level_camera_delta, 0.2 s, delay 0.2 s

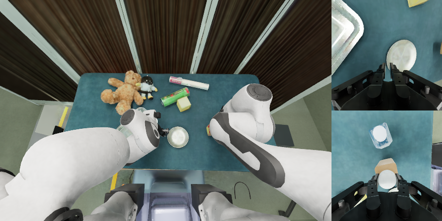R 270 674 201, 0 100 0, -15 0 -99, 37. L -23 780 171, 39 92 0, 92 -39 -1, 12. Camera 858, -1 92 38, 100 1 0

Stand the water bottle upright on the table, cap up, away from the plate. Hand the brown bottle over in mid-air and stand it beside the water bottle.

R499511500500500500463 L504512499500500500500
